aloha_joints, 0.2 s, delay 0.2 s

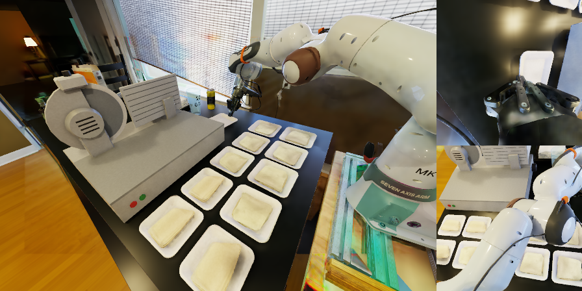R joints -23 72 -16 -44 42 101 -34, 698 -283 32, 7 45 -89, 14 88 46, 7. Camera 198 494 473, 50 -63 -59, -80 -60 -4
[-0.403, 1.261, -0.285, -0.774, 0.733, 1.758, -0.589, 0.08]

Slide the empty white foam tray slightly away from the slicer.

[-0.412, 1.198, -0.292, -0.888, 0.734, 1.775, -0.644, 0.08]
